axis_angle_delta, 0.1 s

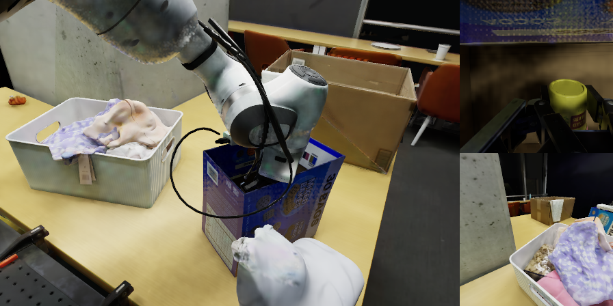R 678 -226 75, 9 18 -98, 91 -42 0, 42. Camera 167 -445 558, 72 44 -53, 55 -83 5

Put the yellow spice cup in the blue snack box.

position: -0.2 0.1 0.0; rotation: 0.18 0.95 -0.27 0.3; gripper: 0.2
